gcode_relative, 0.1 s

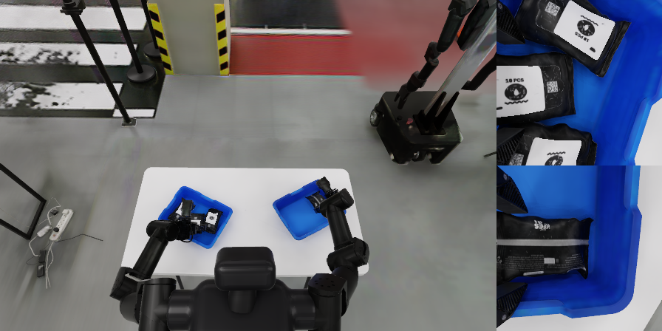R 579 -416 40, 34 2 -94, 49 -86 16, 82. L 468 260 20, 44 -4 -90, -7 -100 1, 94. Camera -120 -17 1431, 57 0 -82, 1 -100 0

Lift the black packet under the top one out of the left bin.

T1 G91 G1 X0.0 Y0.0 Z0.0 A0.0 B0.0 C0.0 S82.3
T2 G91 G1 X-0.1 Y0.4 Z0.2 A0.0 B0.0 C0.0 S93.8
